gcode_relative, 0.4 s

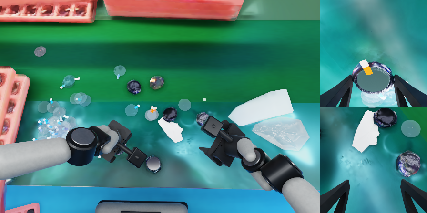R 401 -248 73, 32 53 -79, 85 -52 0, 67. L 385 31 39, -2 2 -100, -84 54 3, 54. Camera 257 -121 794, 32 2 -95, 1 -100 -2

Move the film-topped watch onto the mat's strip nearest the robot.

T1 G91 G1 X0.0 Y0.0 Z0.0 A0.0 B0.0 C0.0 S68.7
T2 G91 G1 X-36.9 Y-14.0 Z-7.3 A0.2 B0.4 C-7.7 S49.6
